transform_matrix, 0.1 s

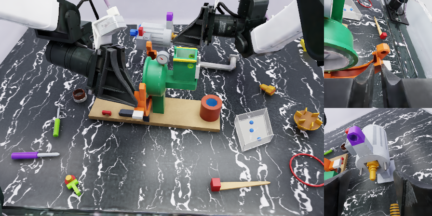R 507 -16 112, 17 99 0, 93 -16 -34, 75. L 241 76 130, -29 -94 -15, -86 19 47, 12. Camera -104 -8 483, 67 5 -74, 6 -100 -2
right matrix: 0.338 0.926 0.169 0.507 -0.056 -0.160 0.986 -0.016 0.939 -0.343 -0.002 0.112; gripper: 0.075
left matrix: 0.414 -0.863 -0.290 0.241 -0.267 0.190 -0.945 0.076 0.870 0.468 -0.151 0.130; gripper: 0.012

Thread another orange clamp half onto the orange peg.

right matrix: 0.338 0.926 0.169 0.507 -0.056 -0.160 0.986 -0.016 0.940 -0.342 -0.002 0.113; gripper: 0.076
left matrix: 0.372 -0.882 -0.289 0.238 -0.260 0.200 -0.945 0.076 0.891 0.426 -0.155 0.126; gripper: 0.000
